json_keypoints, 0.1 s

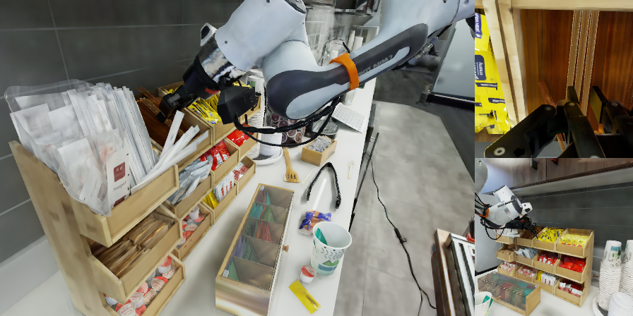R 791 203 349, 73 8 -68, -10 99 1, 21. Camera 376 625 559, 42 -77 -48, -87 -50 5
{"arm": {"points": [704.4, 193.5, 430.7, 793.5, 182.5, 348.4, 789.4, 223.1, 348.7]}}

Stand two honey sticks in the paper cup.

{"arm": {"points": [706.6, 193.0, 429.5, 795.9, 181.6, 347.4, 791.9, 223.0, 347.8]}}
